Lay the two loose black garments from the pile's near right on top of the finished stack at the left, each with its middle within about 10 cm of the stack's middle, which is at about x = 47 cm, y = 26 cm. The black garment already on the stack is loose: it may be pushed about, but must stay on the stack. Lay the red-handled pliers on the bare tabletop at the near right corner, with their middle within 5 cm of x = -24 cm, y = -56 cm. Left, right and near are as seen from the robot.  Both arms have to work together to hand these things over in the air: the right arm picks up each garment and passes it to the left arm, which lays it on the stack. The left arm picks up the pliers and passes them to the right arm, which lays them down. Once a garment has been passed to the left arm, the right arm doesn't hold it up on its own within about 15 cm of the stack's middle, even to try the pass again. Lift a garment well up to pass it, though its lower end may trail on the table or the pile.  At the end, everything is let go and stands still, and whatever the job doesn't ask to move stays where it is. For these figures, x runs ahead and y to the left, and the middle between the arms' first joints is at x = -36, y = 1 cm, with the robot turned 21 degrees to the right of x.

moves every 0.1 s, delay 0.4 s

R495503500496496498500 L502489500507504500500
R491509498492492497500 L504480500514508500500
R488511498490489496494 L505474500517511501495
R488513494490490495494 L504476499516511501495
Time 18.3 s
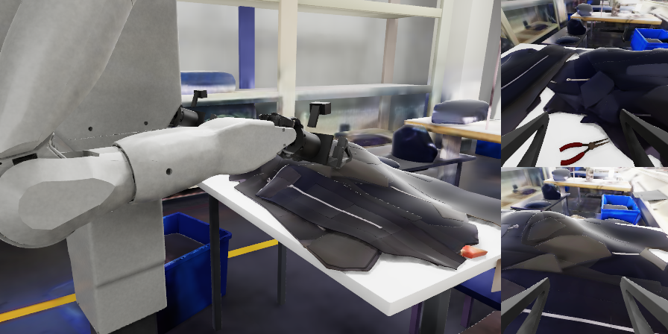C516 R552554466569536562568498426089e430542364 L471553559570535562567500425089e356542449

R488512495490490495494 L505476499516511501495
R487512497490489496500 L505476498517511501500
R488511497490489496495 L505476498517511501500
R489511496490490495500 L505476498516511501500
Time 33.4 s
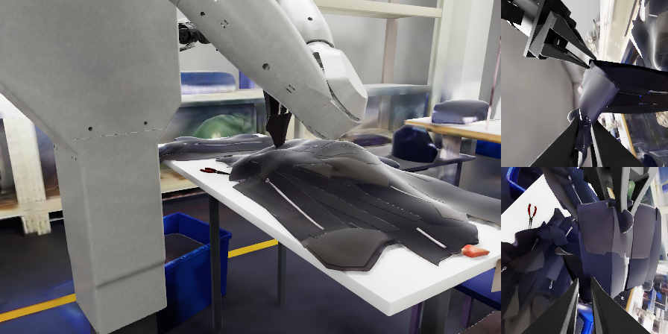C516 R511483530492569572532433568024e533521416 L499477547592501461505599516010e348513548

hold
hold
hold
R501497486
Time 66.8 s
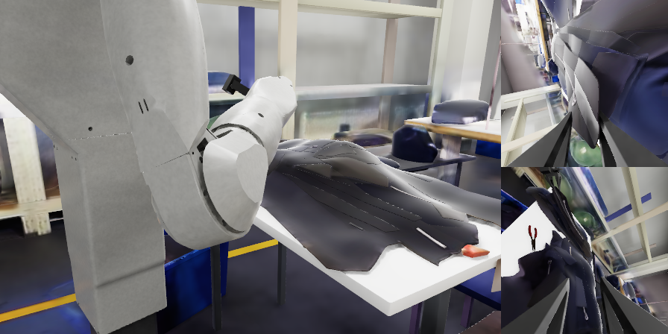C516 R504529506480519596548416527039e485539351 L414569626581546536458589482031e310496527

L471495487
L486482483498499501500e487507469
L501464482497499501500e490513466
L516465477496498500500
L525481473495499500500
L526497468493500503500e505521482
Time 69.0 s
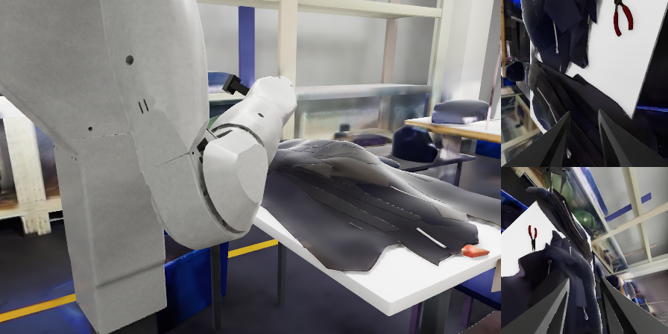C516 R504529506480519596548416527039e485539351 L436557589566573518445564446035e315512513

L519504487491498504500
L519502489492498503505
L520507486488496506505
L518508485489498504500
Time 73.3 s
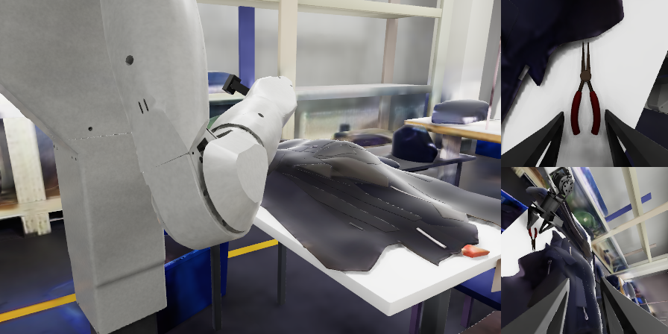C516 R504529506480519596548416527039e485539351 L463589561541587473446500416051e346531523

L499501499499500500468
L499501498499501500468
L499502498499501501468
hold
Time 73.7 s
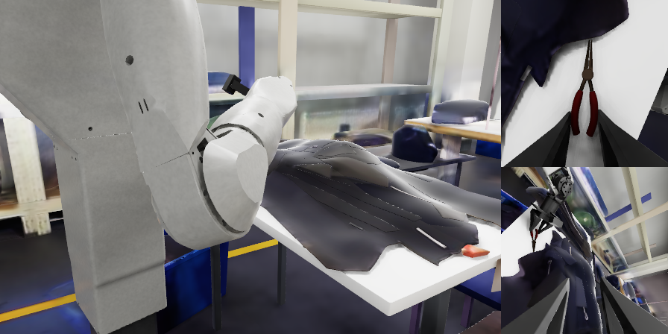C516 R504529506480519596548416527039e485539351 L464590562543587475446501416033e346531523

L499501499
hold
hold
L498477501
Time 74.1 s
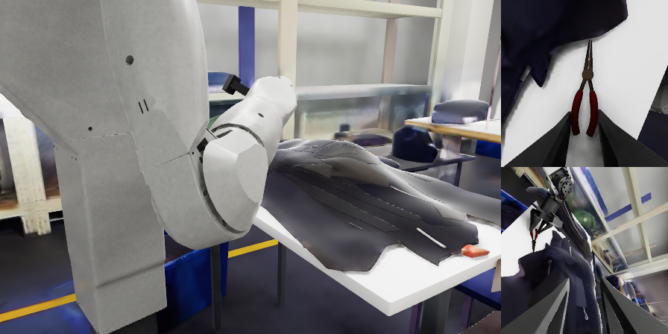C516 R504529506480519596548416527039e485539351 L464590562542587474446501416033e347531523

L495453502
L501441500503502497490
L507443500506503495490
L515454490509506491490
L520462483511509488490
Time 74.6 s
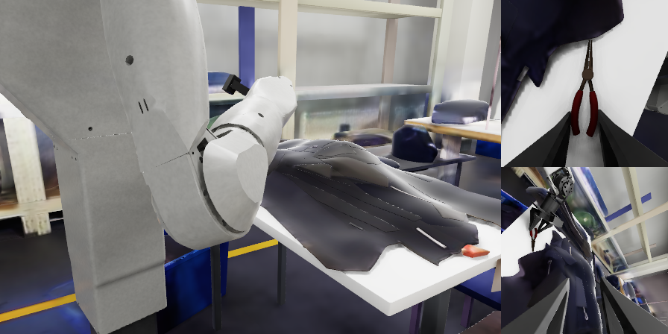C516 R504529506480519596548416527039e485539351 L462584559541587471446497416033e345530524

L523466480512511487490
L523468478512511487490
L526467478512510487490
L527466477511510487490
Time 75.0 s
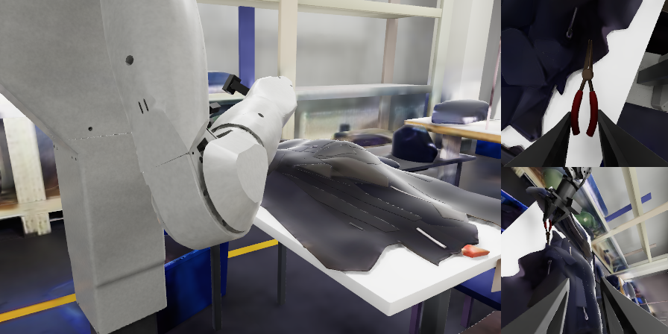C516 R504529506480519596548416527039e485539351 L467566559547585477441511420033e342527527

L527466477511511487490e505500505
L528464479512510486490e507500506
L528463481513510486490
L527463481513510486490
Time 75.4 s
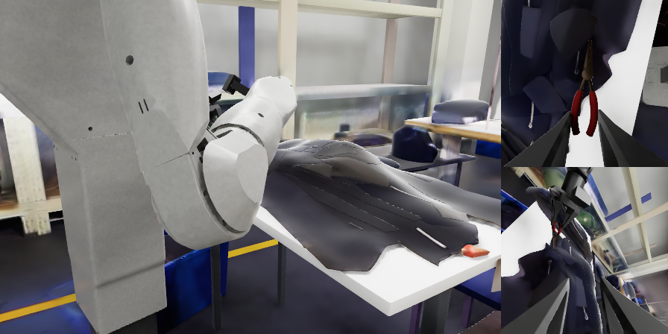C516 R504529506480519596548416527039e485539351 L477554548559579483433536435033e342527526

L527464480512510486490
L527463479512510486490
L517475487507506491490
L507487497502502496490
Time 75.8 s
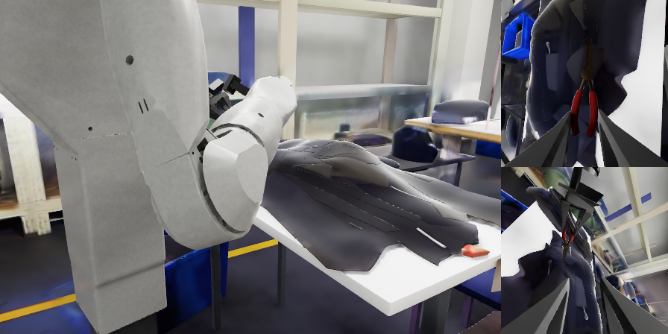C516 R504529506480519596548416527039e485539351 L486543540569571486433555450033e345528527

L502494503
L501496503
L501496501
L500496501
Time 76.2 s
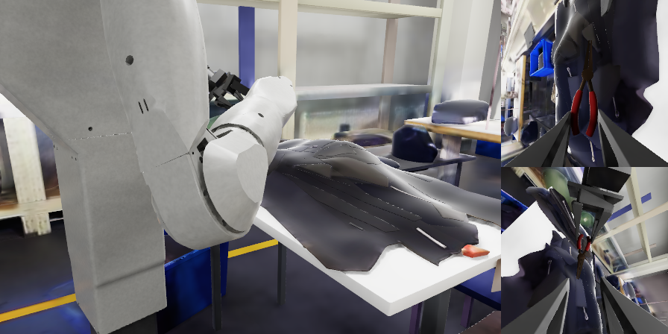C516 R504529506480519596548416527039e485539351 L495533533577562486437570466033e349529529

L500496501
L501497500
hold
hold
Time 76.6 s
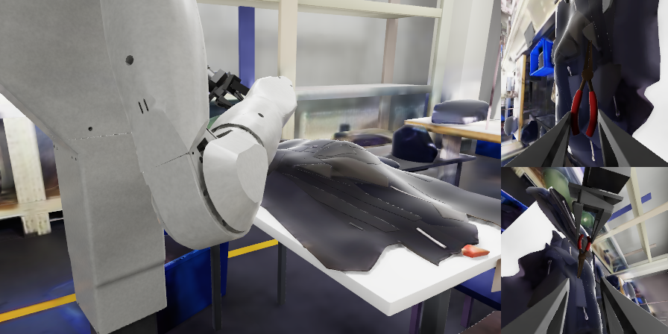C516 R504529506480519596548416527039e485539351 L495533534577563486437570465033e349529529

hold
R499505514
R497509526
R498507528
R500501524
R499502520
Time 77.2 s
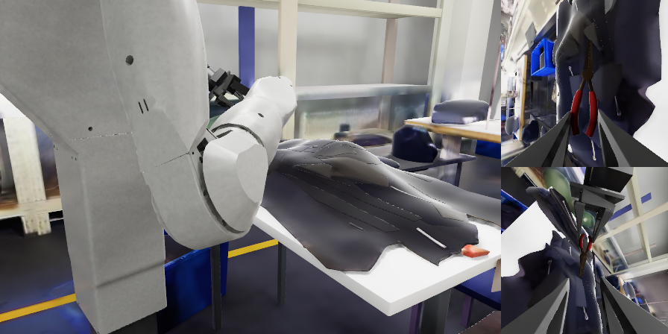C516 R504529506480520596548416527039e485540352 L495533534577562486437570465033e349529529

R500502518
R499501511
R499500509
R500501509
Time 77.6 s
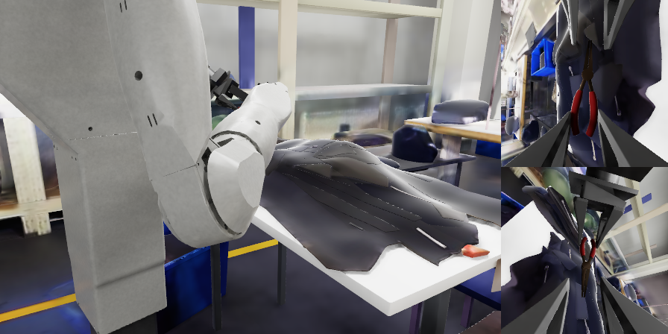C516 R502532516480519596547416527039e484543361 L495532534577562486438570465033e349529529

R500501510
R499500509
R499500509
R499501509
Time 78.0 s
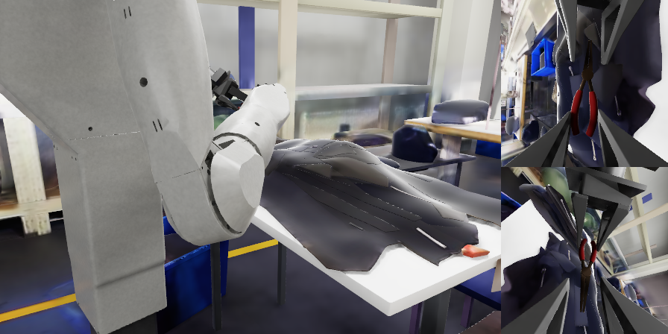C516 R502533519479519596548416527039e484545364 L495532534577562486438570466033e349529529

R499501508
R500500505501500500461
R501499502501500500461
R501500501500500500477
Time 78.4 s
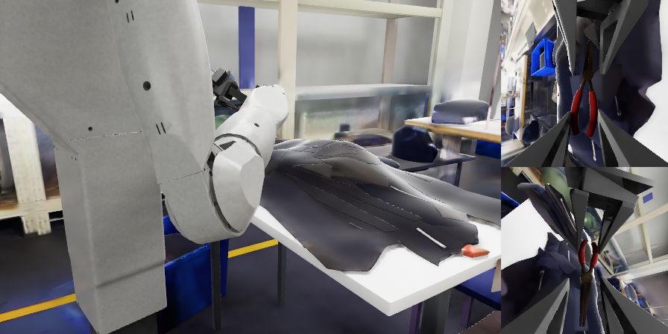C516 R501534523480519596548416527039e484546368 L495532534577562486438570465033e349529529

R500500501500500500487
R500500501500500500487
R500500500500500500487
hold
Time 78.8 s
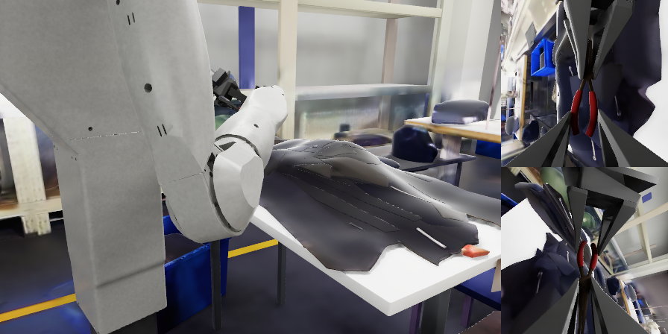C516 R501534524480518596548416526014e484546369 L495533534577562486437570466033e349529529

hold
hold
hold
L500500500500500500529
L500500500500500500529
L499500500500500500525
L499501500500500501506
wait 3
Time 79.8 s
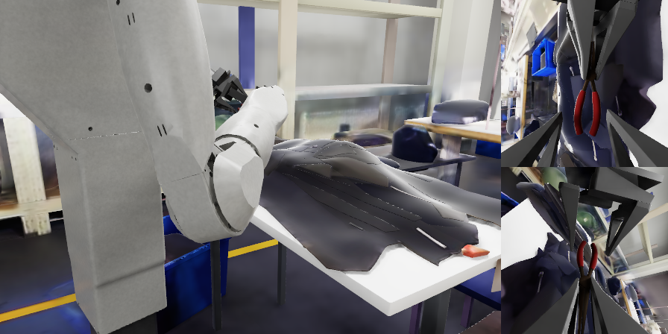C516 R501534524480519596548416527014e484546369 L495532534578562486438570466058e349529529

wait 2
L488492502
L476482505
L477483505
R507504487499505504490 L477490502
R513507474499509508490 L476488500
R511510469499510509490 L476487503
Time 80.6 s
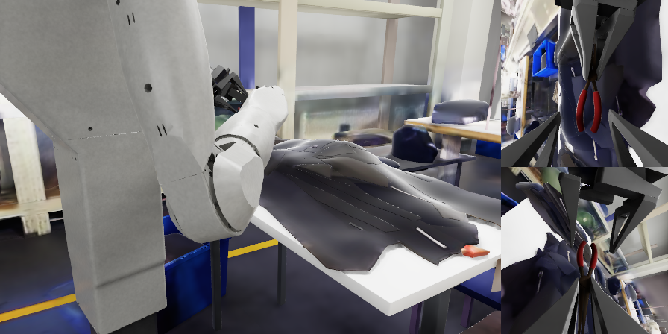C516 R501534524480519596548416526014e483546368 L492526535579560486439572465060e347528530

R508515468497509508490 L486494500
R510512467498510509490 L495502498
R511508470499510508490 L499502498
R510510469498510508490 L500501498
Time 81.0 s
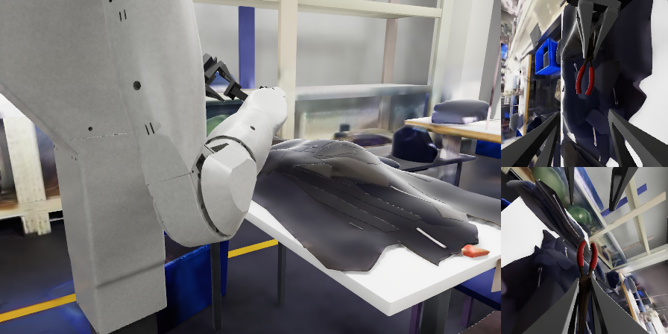C516 R505535517488517598557420521014e479545363 L483520537578561487439571465060e339523530

R510510467498510509490 L500501499
R510509469499509508490 L499502499
R510510469499509509490
R511510468499510510490
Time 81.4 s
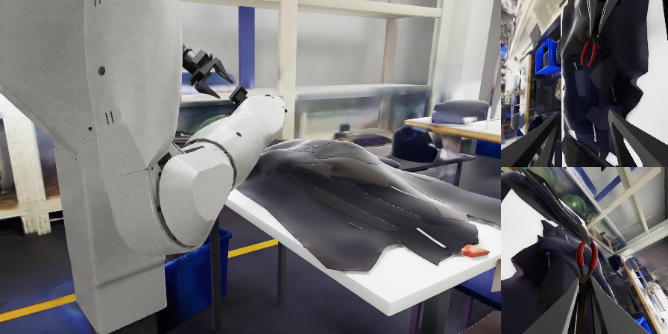C516 R511539506501519598568428514014e470542352 L482520537578561487438571466060e337521531

R511508471499510508490
R508510471498510508490
R509509469499510509490
R509507471499510508490
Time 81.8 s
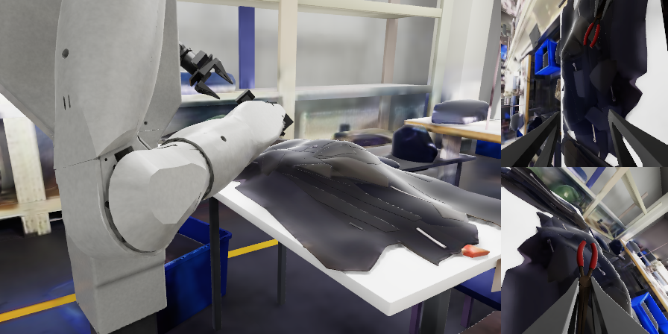C516 R517542493512521597578437503014e461538344 L482520536578562487438571466060e337521531

R510509470498510509490
R511509469499510510490
R511507471500510508490
R510509470499510508490
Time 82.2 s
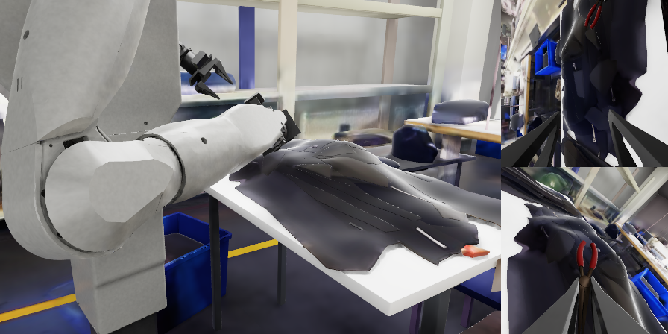C516 R522546481524525594584446493014e452534338 L482521536578562486438571466060e337521531

R510509469499510509490e479489492
R510507471499510508490
R511508471499510508490
R511508470500510509490
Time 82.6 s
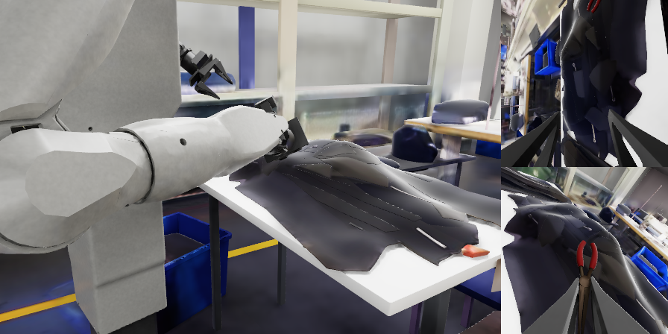C516 R527550469534530589588457481014e443531334 L482521536578562486438571466060e337521531

R511507471499510508490
R510508471499510508490
R511508470499510509490
R511508472499510508490
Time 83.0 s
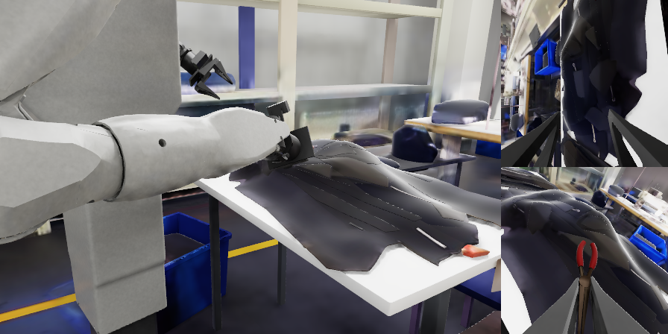C516 R532552459542535584589466469014e436528333 L482521536578562486438571466060e337521531

R511508472499510508490e480500511
R511508471500511509490e479502514
R511508472500510508490
R510509473500508506490
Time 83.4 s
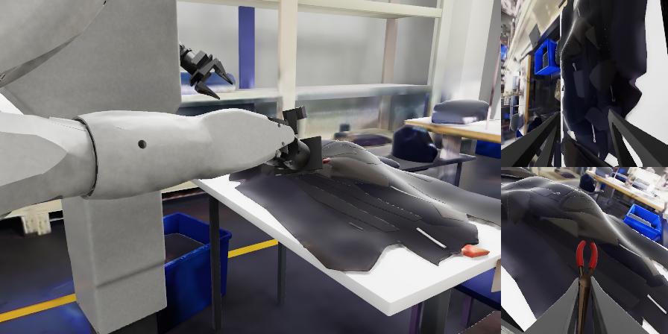C516 R539557445551543575586476455014e428526334 L482521536578562486438571466060e337521531

R512511470500507506490
R514512467499507506490e490503512
R507509479499504504490e489505514
R506509482500505504490
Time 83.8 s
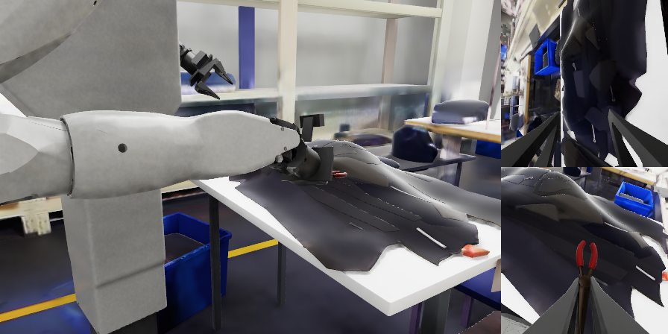C516 R543559434556549567581485444014e422526338 L482521536578562486438571466060e337521531

R510510478501505505490
R516510469500506505490
R512508477499505503490e498506511
R509508481500504503490e496508515
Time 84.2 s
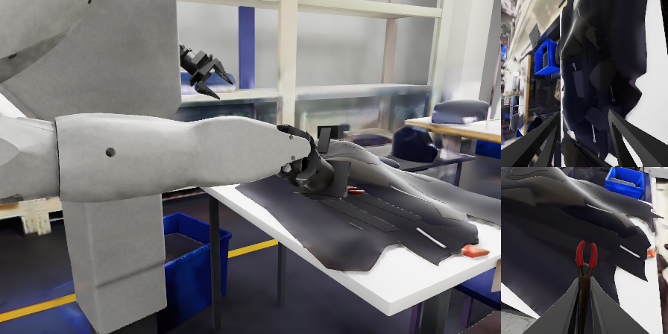C516 R547564423557554562577489438014e420526340 L482521536578562486438571466060e337521531

R512509478501505504490
R514512471500506505490
R511509477499505503490
R510509481500504503490e502508511
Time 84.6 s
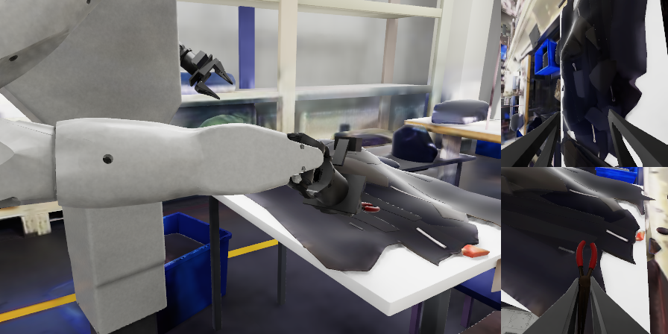C516 R552568413558558557573493432014e419527341 L482521536578562486438571466060e337521531

R511512478501505505490e504510513
R515514473500507505490
R510511481499505503490
R505513493
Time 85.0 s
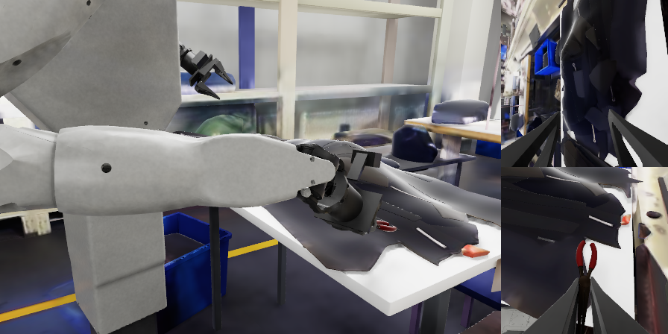C516 R556573403558562553568498427014e420530345 L482521536578562486438571466060e337521531

R503517498
R503518497
R502513499e502505508
R502510500e501505509
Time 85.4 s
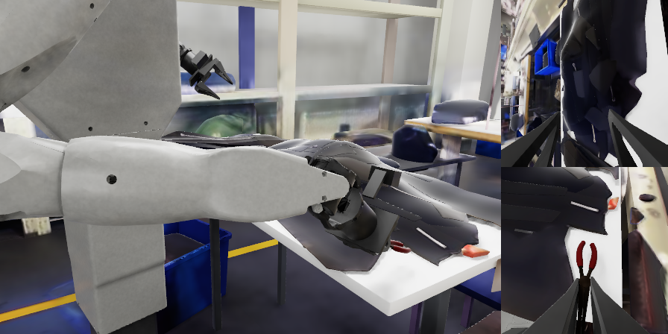C516 R560578394560565548562500422014e421532348 L482521536578562486438571466060e337521531

R502507503
R501507502
R500507501
R500507500
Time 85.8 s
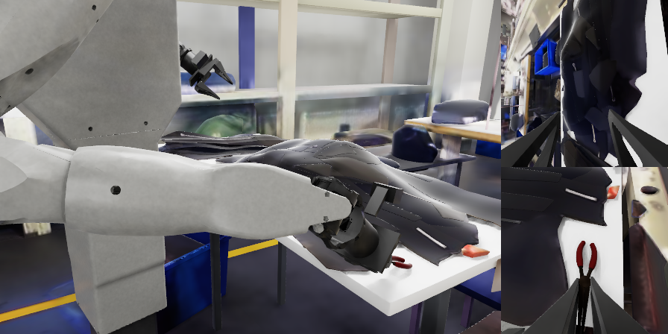C516 R560585394559565547563500422014e422533349 L482521536578562486438571466060e337521531

R499510500
R498512500
R497512500
R496510499
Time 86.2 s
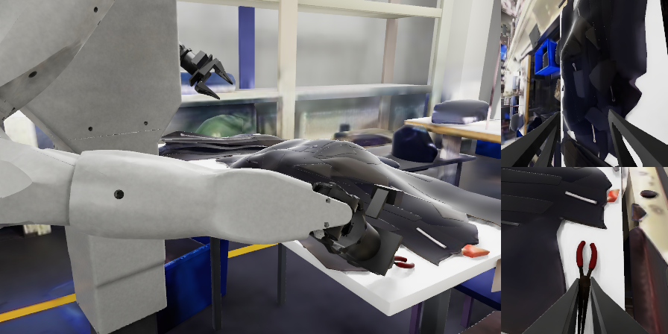C516 R561585394561563549563499422014e422534351 L482521536578562486438571466060e337521531

R496509499
R495508499
R496508499
R496508499
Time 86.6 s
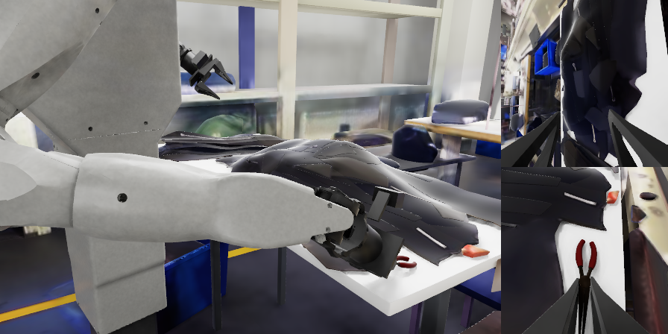C516 R563586394562562549563499422014e423535351 L482521536578562486438571466060e337521531

R495508499
R496507499
R496506499
R497504499
R498503500
R498501500
hold
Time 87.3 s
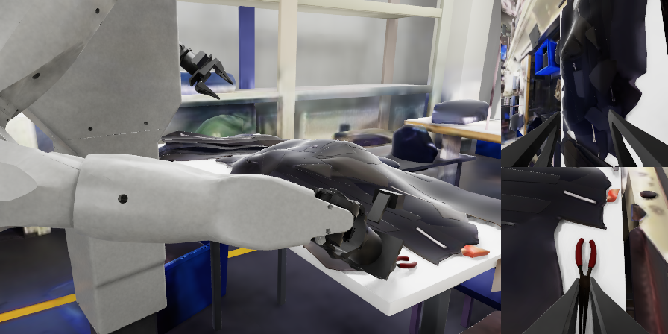C516 R562587394561563549563499422014e423535351 L482521536578562486438571466060e337521531

hold
hold
R500499500501500500525
R500500500501500500525
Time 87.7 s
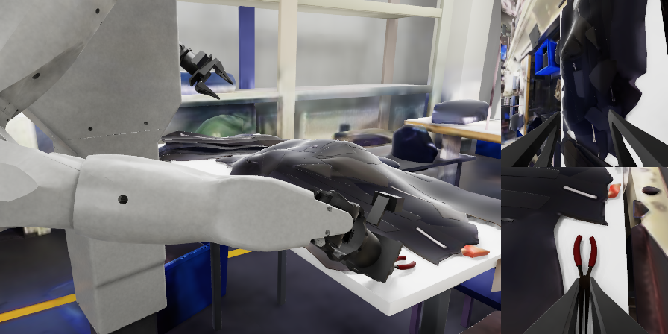C516 R562588394560563548563500422014e423535351 L482521536578562486438571466060e337521531

R502498500500500499520
R502496502
R502496503
R502496503
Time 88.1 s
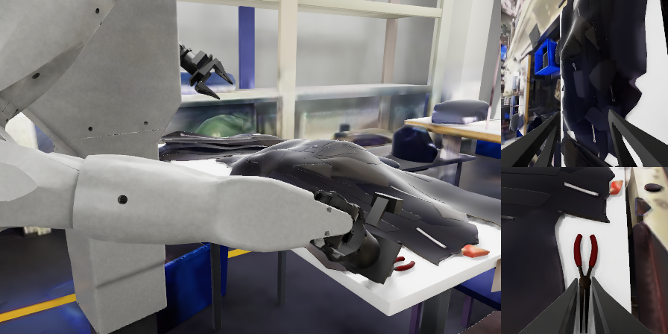C516 R561590393560564548562500422033e423535351 L482521536578562486438571466060e337521531

R503496501
R503497501
R502497500
R497479496
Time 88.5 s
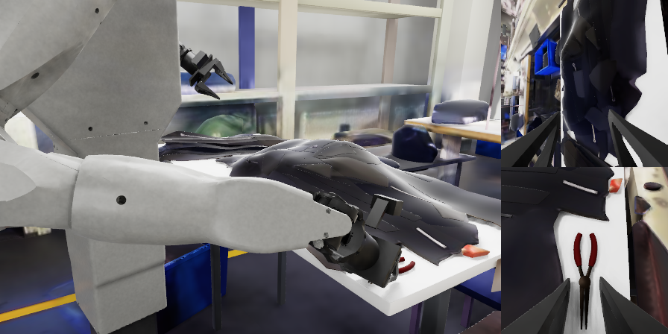C516 R561590394559564548563500422036e422534351 L482521536578562486438571466060e337521531

R492461492
R490449490
R491450488
R492451492
R494450495
R497470496e495498501
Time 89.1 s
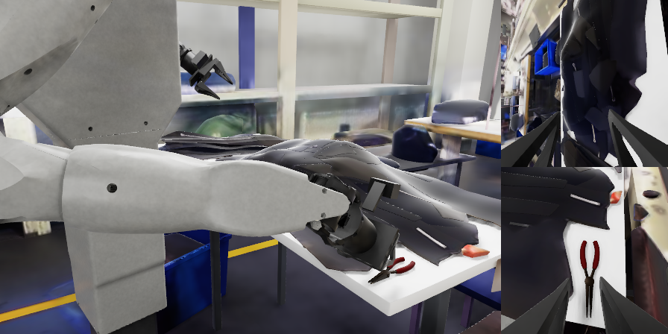C516 R558577392559564549563500423037e420532349 L482521536578562486438571466060e337521531

R499490498e498502505
R501501498
hold
hold
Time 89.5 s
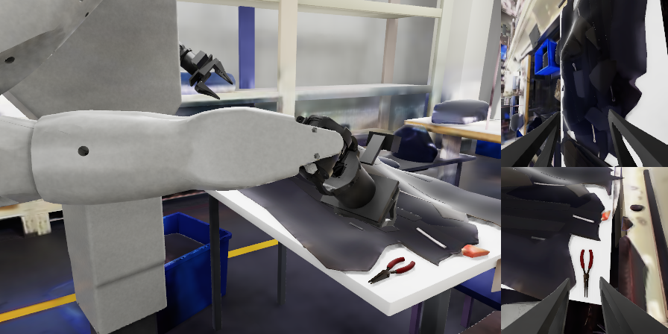C516 R556561390559564549563500423037e417528345 L482521536578562486438571466060e337521531

hold
hold
hold
hold
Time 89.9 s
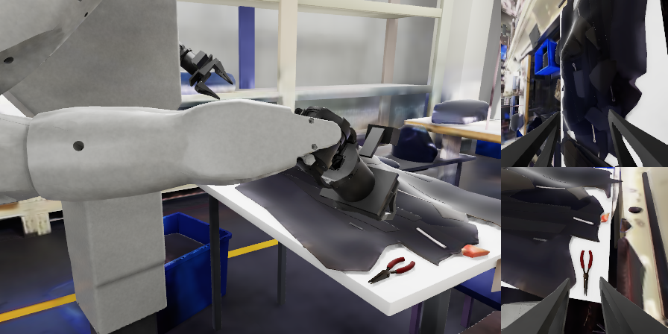C516 R555560390559564549563500423037e416529346 L482521536578562486438571466060e337521531

hold
hold
hold
hold
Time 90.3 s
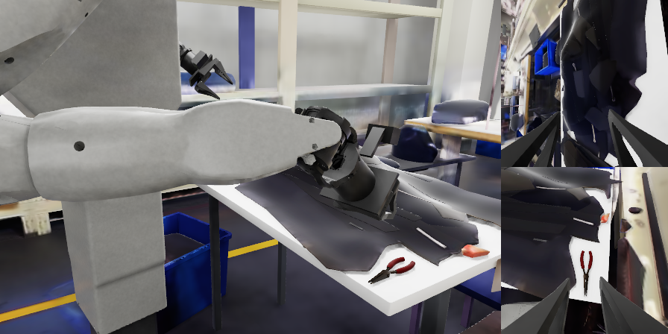C516 R555560390559564549563500423037e416529346 L482521536578562486438571466060e337521531

hold
hold
hold
hold
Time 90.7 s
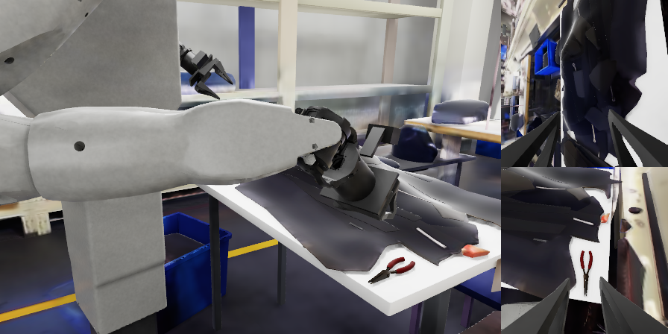C516 R556560390559564549563500422037e416529346 L482521536578562486438571466060e337521531

done
